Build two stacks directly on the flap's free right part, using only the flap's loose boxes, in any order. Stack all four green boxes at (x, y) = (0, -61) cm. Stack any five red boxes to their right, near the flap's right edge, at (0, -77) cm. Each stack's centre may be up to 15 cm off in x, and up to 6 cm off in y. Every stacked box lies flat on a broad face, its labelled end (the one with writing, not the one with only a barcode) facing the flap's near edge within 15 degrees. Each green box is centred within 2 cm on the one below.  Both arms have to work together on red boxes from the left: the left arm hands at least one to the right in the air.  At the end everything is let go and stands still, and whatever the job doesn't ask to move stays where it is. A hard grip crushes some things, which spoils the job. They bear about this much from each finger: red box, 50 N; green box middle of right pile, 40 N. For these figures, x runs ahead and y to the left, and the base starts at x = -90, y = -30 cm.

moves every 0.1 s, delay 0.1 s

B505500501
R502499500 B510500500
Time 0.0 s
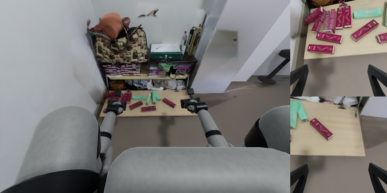C545 R587655387513565575598481500089e575603269 L446659385489567574598520497089e455603269

R502499500 B515500500
R502498501 B518500501
R501498501 B519500501
R501499501 B519500501
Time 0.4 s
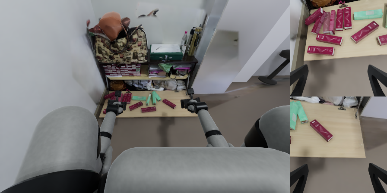C546 R587656385513565575598481500089e575605268 L446660384489567574598520497089e455605267

R501499500 B519500501
B519501501
B519501501
B519501500
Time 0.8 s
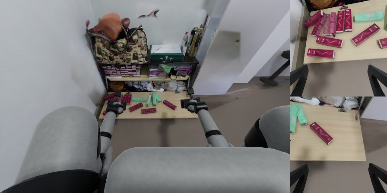C546 R585654388512565575598481500089e573603270 L443658386489567574598520497089e453603269

B519501500
B519501501
B519501501
B519501501
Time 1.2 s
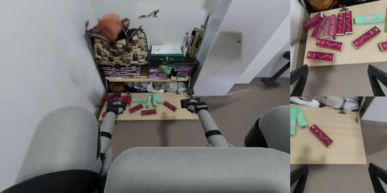C546 R584654387513565574598481500089e572602270 L443658387489567574598520496089e452603270

B519501501
B519501501
B519501500
B519501500
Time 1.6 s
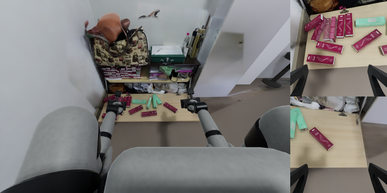C546 R588657384513565575598481499089e575605266 L446661383489567574598520496089e455606266

B519501501
B519501501
B519501501
B519501501
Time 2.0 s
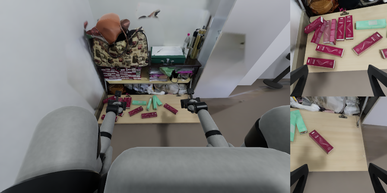C546 R585653385513565575598481499089e573601267 L444657385489567574598520496089e453602268

B519501501
B519501500
B519501500
B519501501
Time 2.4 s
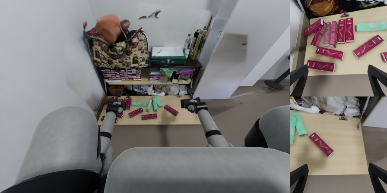C546 R588655385512565575598481501089e578603267 L447659382488567574598520498089e458604265

B519501501
B519501501
B519501500
B520501500
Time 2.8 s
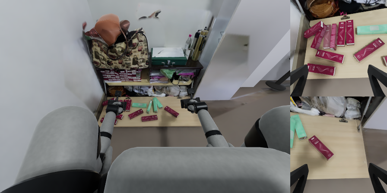C546 R586654386512565575598481501089e575603268 L444658383488567574598520498089e455603266

B520501501
B519501501
B519501501
B519501501
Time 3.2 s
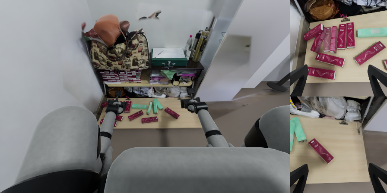C545 R584651389512565575598481501089e574599271 L443655387488567574598520498089e454600270

B519501501
B519501500
B519501500
B519501501
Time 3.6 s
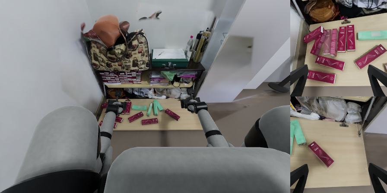C547 R587657382513565575598481500089e576606265 L446662381489567574598520497089e456606264

B519501501
B519501501
B519501501
B519501501
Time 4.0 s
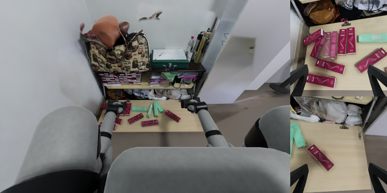C546 R585650389512565575598481500089e574598271 L444654387488567574598520497089e454599270

B519501500
B519501500
B519501501
B519501501
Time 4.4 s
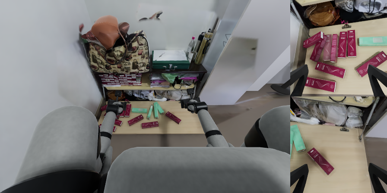C546 R584656385512565575598481501089e573605267 L443660383488567574598520498089e453605266

B519501501
B519501501
B519501500
B519501500
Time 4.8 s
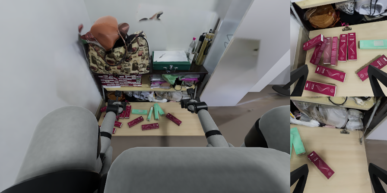C546 R586654388511565575598481502089e577603270 L445658385487567573598520499089e457603268

B519501501
B519501501
B519501501
B519501501
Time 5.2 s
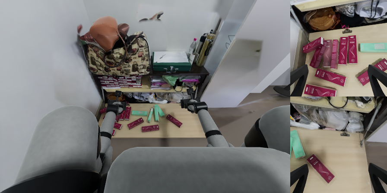C546 R588655383512565575598481501089e577604265 L447660380488567574598520498089e457604263

B519501500
B519501500
B519501501
B519501501
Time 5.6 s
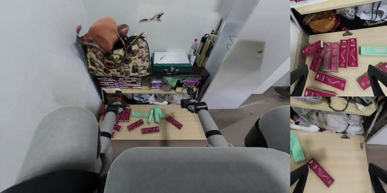C546 R586652386513565575598481499089e574601268 L445656386489567574598520496089e454601269

B520501501
B520501501
B520501501
B519501500
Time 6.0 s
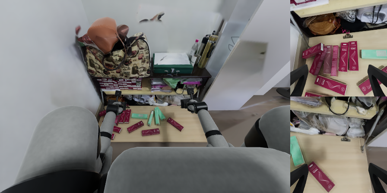C546 R585656386512565575598481501089e575605267 L444661382488567574598520498089e455605265

B519501500
B519501501
B519501501
B519501501
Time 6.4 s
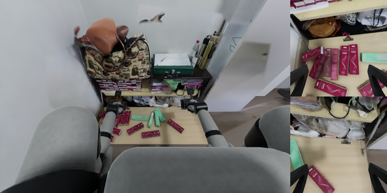C546 R586655387512565575598481501089e575604269 L445659385488567574598520498089e455604268

B519501500
B519501501
B519501501
B519502501
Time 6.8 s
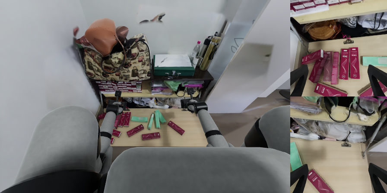C545 R586653389513565575598481500089e574601271 L445657388489567574598520497089e454602271

B519502500
B519501500
B519501501
B519501501
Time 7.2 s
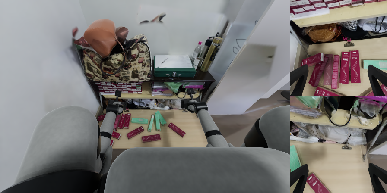C546 R587655386512565575598481500089e576603268 L446659384488567574598520497089e456604267

B519501501
B519501500
B519501501
B519501501
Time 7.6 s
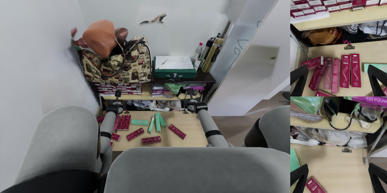C546 R586656388512565575598481501089e576605270 L445660385488567574598520498089e456605268

B519501501
B519501501
B519501500
B519501500
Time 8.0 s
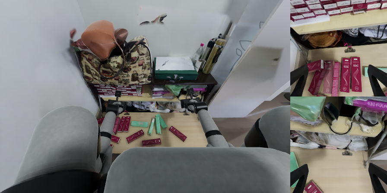C545 R592649387512565575598481501089e581597269 L451653384488567574598520498089e461598267

B519501501
B519501501
B519501501
B519501501
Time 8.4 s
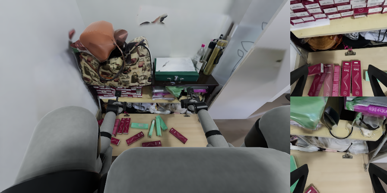C546 R587656387512565575598481500089e576605270 L446660386489567574598520497089e456605269

B519501501
B519501501
B519501500
B519501500
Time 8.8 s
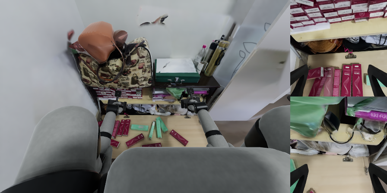C546 R586655388512565575598481501089e575604270 L445659385488567574598520498089e455604269

B519501501
B515501500
B510501500
B505501500
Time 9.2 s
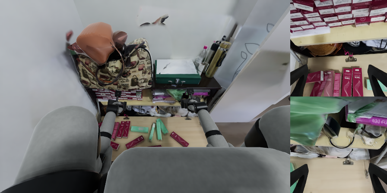C546 R585654385513565575598481500089e573603267 L444659384489567574598520497089e453603267

hold
hold
hold
R496510496498500500500
R493520492495501501500
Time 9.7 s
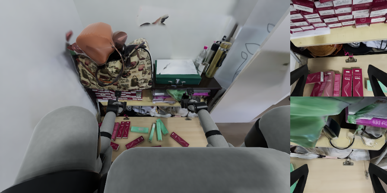C546 R585655384513566574598481500089e573603267 L444659383489567574598520497089e453603267

R490530487493501501500
R486533486492501502500
R487529489493500502500
R489530489492501501500
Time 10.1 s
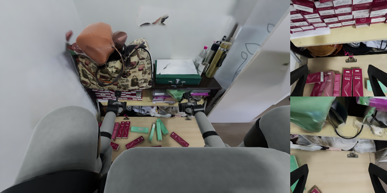C546 R582665380512572568599483500089e571603268 L444659383489567574598520497089e453603267

R488532488491501501500e484500508
R485531490491501501500e483499511
R488518496495500502500
R492518497495500502500
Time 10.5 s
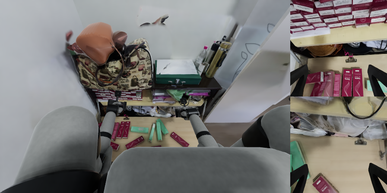C546 R577678375511580559599485501089e566603271 L444659383489567574598520497089e453603267

R490524497493501502500
R485532494491501502500
R488518498495500502500
R490515502494501502500
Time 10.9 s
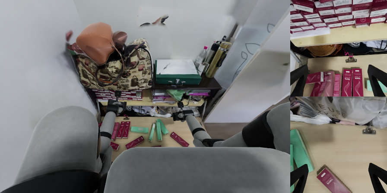C546 R573690371510586550599487502089e562600278 L444659383489567574598520497089e453604267

R489523502492501502500
R482528501490500503500
R483516507495499503500 L500502501
R478518504496499504500 L498507498
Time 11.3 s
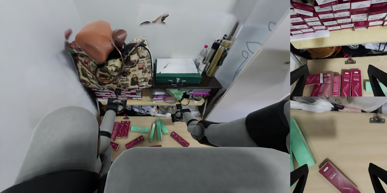C546 R568698366510591539599489500089e554594287 L442657382490566575598520496089e450607263

R487516504495500502500 L498503498
R489524498494500503500e488523506 L499497501
R494520503494500501500e490522507
R487523500495500502500
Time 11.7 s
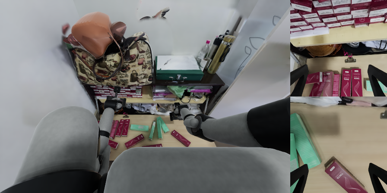C545 R569692373507594532600492502089e556586298 L446647386489567574598519497089e454602269

R487517507495500502500 L500497499
R488521501495500503500 L500496500
R493518503495500502500 L500495500
R496514505495501501500 L500495500
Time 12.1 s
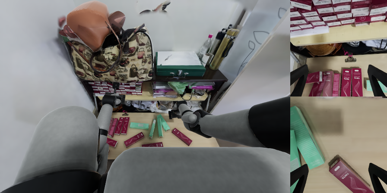C546 R566689371506597525600494502089e554584298 L446639384488567573598519498089e453602266

R491516505496500502500 L501496499
R491514506497500502500 L501496499
R493513504495500501500 L500495499
R492515502496500502500 L500495499
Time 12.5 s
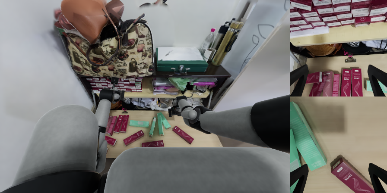C546 R565686371505598518600495502089e554584300 L446631383488567573598520498089e452605267

R492513505496500502500 L501495500
R493512503496500501500 L502496499
R493514503496500501500 L501496499
R493512505497500502500 L501496499
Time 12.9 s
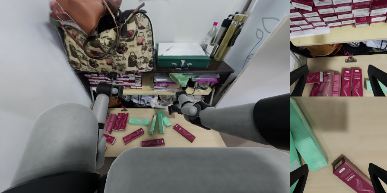C546 R562680373505599513600495500089e551580303 L443621385489567574598520497089e447602271

R492515503495500502500 L500496499
R492514503497500502500 L500497499
R493512504496500502500 L501497499
R494510504496500501500 L502496499
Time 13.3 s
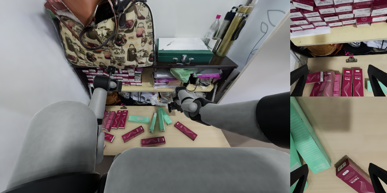C546 R561672372503600508600497501089e552575304 L444610382487567573598520499089e448598272

R495510505497500501500 L502495500
R494512504497500501500 L501496500
R494512503497500501500 L501497499
R493511503497500502500 L501496499
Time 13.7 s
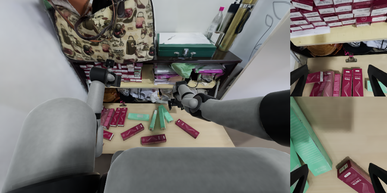C546 R562668372503600503600497500089e553574304 L445603382488567573598520498089e448598275

R493511503497500502500 L501496500
R495508501500499501500 L500495500
R496505499 L501495498
R497502499 L500492499
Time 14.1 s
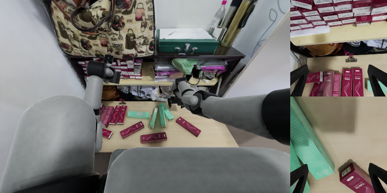C546 R558660374502600502600498501089e551568307 L443594383487567573598520499089e446593279

R497502499 L500493500
R497502499 L500497500
R497502499
R497501500
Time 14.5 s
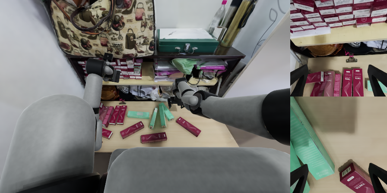C546 R558661374501600501600498501089e551568307 L443592383487567573598520499089e446592280

hold
hold
hold
hold
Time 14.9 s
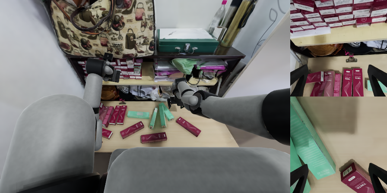C546 R558661374501600501600499501089e551568307 L443592383487567573598520499089e446592280

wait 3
R504502500500501500500e502502499
R515506500501503501500e507507497
R533513499503506500500e513515493
R553520496505509499500e521523489
R568528488505511499500e528530483
